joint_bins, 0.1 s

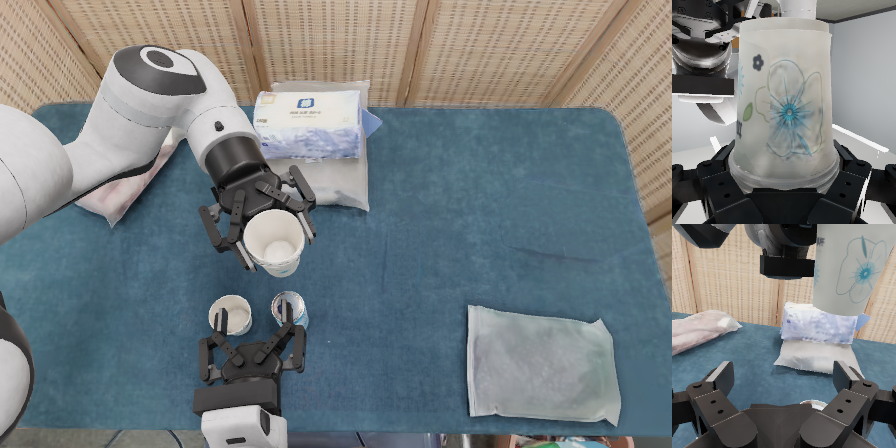R joints -1 -11 63 -155 -112 129 104, 362 96 219, 95 13 -27, 17 -98 11, 85. L joints 17 35 -24 -93 -46 51 -92, 413 49 353, -86 -51 6, 51 -86 -1, 70. Camera 245 -20 862, 37 0 -93, 5 -100 1

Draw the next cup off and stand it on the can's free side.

133 118 108 128 117 147 133 255 128 128 128 128 128 128 128 209
